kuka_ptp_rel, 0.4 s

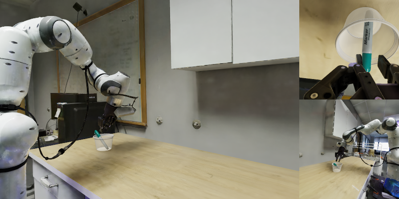R joints 13 10 6 -117 33 125 -103, 528 280 114, -9 46 -88, -98 -20 0, 33. Camera -121 -703 327, 72 69 -4, 69 -72 -2

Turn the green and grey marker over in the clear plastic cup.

PTP_REL {A1 0.30, A2 2.57, A3 1.33, A4 -2.53, A5 3.39, A6 5.09, A7 -2.50}
GRIP(31.8)
